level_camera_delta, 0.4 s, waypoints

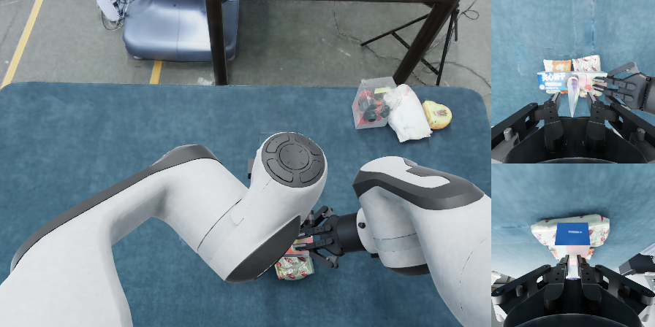R 130 779 148, -71 71 0, 1 0 -100, 15. L 54 664 149, 0 100 0, 100 0 1, 45. Camera 867, 1 92 39, 100 -1 0

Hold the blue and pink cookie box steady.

R500491500500499500501 L491439500500500500501
